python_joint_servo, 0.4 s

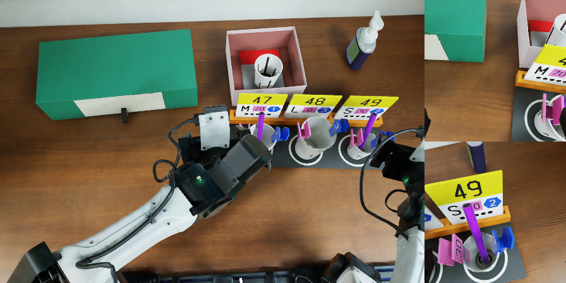R joints -38 52 35 -19 -20 -11, 272 -392 188, 81 -20 -55, -27 -96 -4, 97. L joints -55 85 65 -33 -41 -46, 307 16 205, 80 3 -60, 9 -99 7, 97. Camera 26 38 897, 35 -2 -93, -4 -100 1
right.servo_j([-0.671, 0.911, 0.608, -0.333, -0.346, -0.189])
right.gripper.move(0.097)
left.servo_j([-0.955, 1.476, 1.126, -0.583, -0.724, -0.800])
left.gripper.move(0.097)

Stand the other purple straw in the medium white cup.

right.servo_j([-0.721, 0.917, 0.789, -0.583, -0.261, -0.172])
right.gripper.move(0.098)
left.servo_j([-0.859, 1.313, 1.004, -0.695, -0.683, -0.811])
left.gripper.move(0.098)
